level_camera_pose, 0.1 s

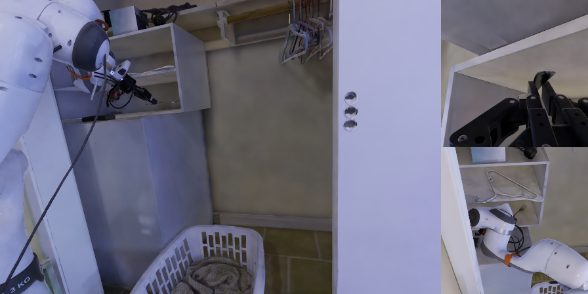R -322 -36 1066, 63 63 46, -59 0 80, 12. Camera 835, -2 20 98, 99 10 0
R420491516563563546441500580012

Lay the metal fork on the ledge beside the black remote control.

R420492517562563546441500581000
